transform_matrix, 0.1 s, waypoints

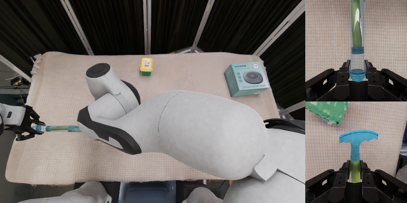R 314 147 142, -23 -3 -97, -97 -12 23, 18. L 274 486 138, 0 -19 -98, -100 -6 2, 26. Camera 150 -5 853, 37 1 -93, 6 -100 1
right matrix: 0.118 -0.966 -0.228 0.314 -0.993 -0.115 -0.025 0.147 -0.002 0.230 -0.973 0.142; gripper: 0.018
left matrix: 0.061 -0.998 -0.004 0.274 -0.980 -0.060 -0.190 0.486 0.189 0.015 -0.982 0.138; gripper: 0.026

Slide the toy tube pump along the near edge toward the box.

right matrix: 0.132 -0.962 -0.240 0.316 -0.991 -0.127 -0.034 0.182 0.002 0.242 -0.970 0.140; gripper: 0.000
left matrix: 0.080 -0.997 0.012 0.276 -0.982 -0.081 -0.169 0.463 0.170 0.002 -0.986 0.136; gripper: 0.000
